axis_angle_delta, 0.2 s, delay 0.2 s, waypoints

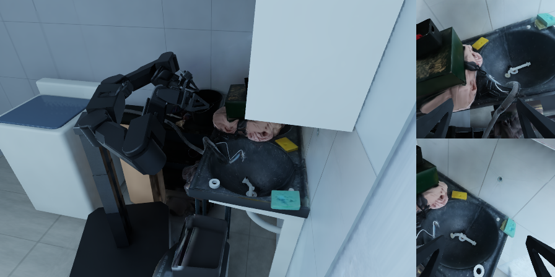R 421 -213 374, 94 1 -34, 12 -94 30, 99. L 409 73 284, 83 -29 -47, -45 -85 -28, 79. Camera 316 -1114 826, 11 82 -56, 99 -14 0

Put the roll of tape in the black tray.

left position: -0.4 -2.7 -1.8; rotation: 0.11 0.54 -0.84 4.0; gripper: 8.0
